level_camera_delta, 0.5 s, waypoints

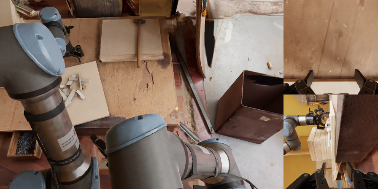R -188 891 262, -72 4 69, 0 100 -5, 49. L -348 897 656, -1 100 0, 96 0 29, 87. Camera 909, 1 88 47, 100 -1 0

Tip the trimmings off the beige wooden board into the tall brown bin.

R494499514500501500499 L521507430500500500500
